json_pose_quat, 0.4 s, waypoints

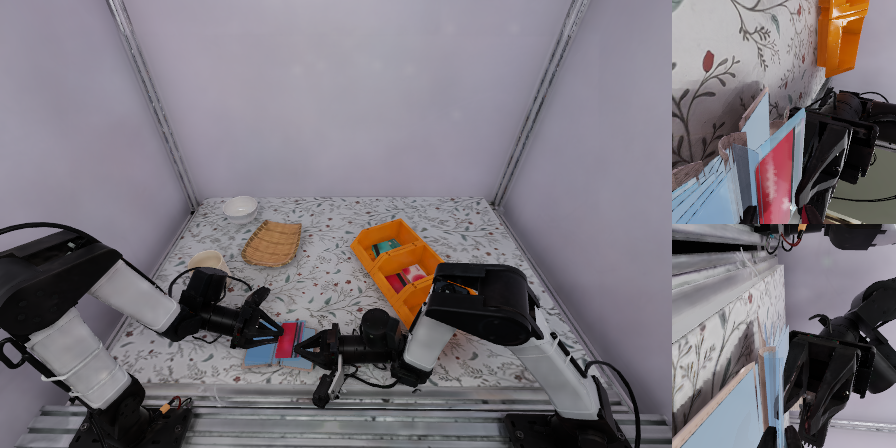R 143 99 50, 4 99 -13, 3 13 99, 3. L 176 156 56, -5 -93 -36, 1 -36 93, 23. Camera -169 8 666, 77 2 -64, 2 -100 -1
{"right": {"position": [0.143, 0.099, 0.050], "rotation": [0.003, 0.025, 0.751, 0.660], "gripper": 0.003}, "left": {"position": [0.176, 0.156, 0.056], "rotation": [0.566, 0.824, -0.009, -0.026], "gripper": 0.023}}

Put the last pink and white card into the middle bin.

{"right": {"position": [0.143, 0.102, 0.062], "rotation": [0.011, 0.014, 0.736, 0.676], "gripper": 0.000}, "left": {"position": [0.179, 0.154, 0.054], "rotation": [0.565, 0.825, -0.009, -0.020], "gripper": 0.010}}
